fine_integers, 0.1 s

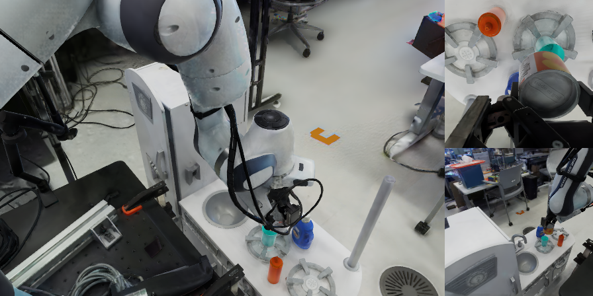R 611 24 180, 18 -1 -98, 6 100 0, 65. Camera 161 -345 913, 44 61 -66, 81 -58 0
61093,2424,17968,895,29602,-97,6496

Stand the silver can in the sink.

59523,11255,18174,-1700,29621,-13,2498
